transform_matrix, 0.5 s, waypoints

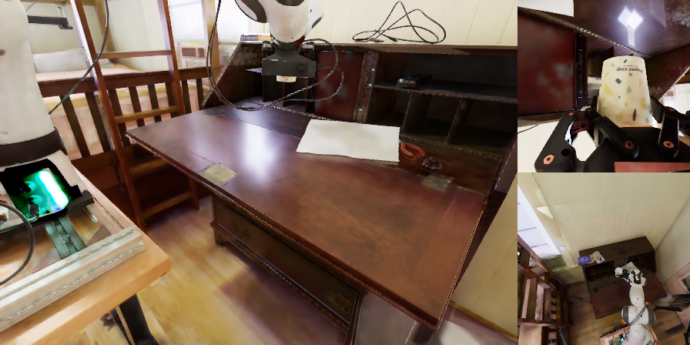R 661 -134 210, 74 51 -44, -56 83 3, 77. Camera -34 -640 281, 65 59 -48, 67 -74 -1
matrix: -0.379 -0.561 0.736 0.661 -0.227 0.827 0.514 -0.134 -0.897 0.027 -0.441 0.210; gripper: 0.077

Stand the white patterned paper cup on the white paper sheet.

matrix: -0.338 -0.602 0.723 0.641 -0.252 0.799 0.546 -0.170 -0.906 0.002 -0.422 0.110
